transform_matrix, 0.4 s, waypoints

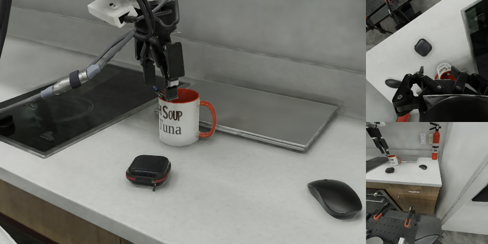R 560 215 139, 1 -5 -100, 41 91 -4, 83. Camera -102 -347 476, 72 55 -42, 61 -79 0
matrix: -0.911 0.413 0.014 0.560 0.412 0.910 -0.052 0.215 -0.034 -0.042 -0.999 0.139; gripper: 0.083

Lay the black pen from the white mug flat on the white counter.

matrix: -0.838 0.545 -0.003 0.615 0.545 0.838 0.007 0.264 0.006 0.004 -1.000 0.130
